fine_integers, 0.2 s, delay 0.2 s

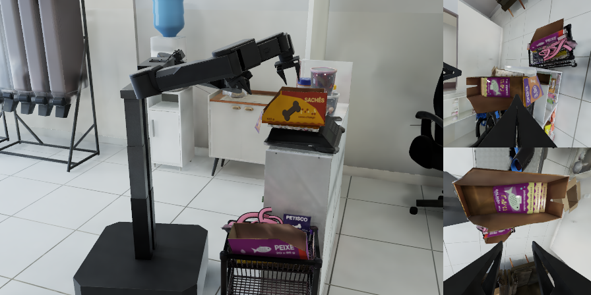R 708 -105 302, 31 3 -95, 94 -13 30, 51. L 529 -34 233, 56 -51 -65, -71 10 -69, 0. Base. Camera 555 -1920 659, -7 94 -34, 100 8 0
70769,-10495,30216,22017,19370,3714,5064,52865,-3367,23274,-15870,21941,-12248,0,0,0,0

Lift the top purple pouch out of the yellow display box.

70766,-10479,30222,22021,19375,3719,5027,52874,-3375,23293,-15869,21926,-12265,0,2043,-132,106
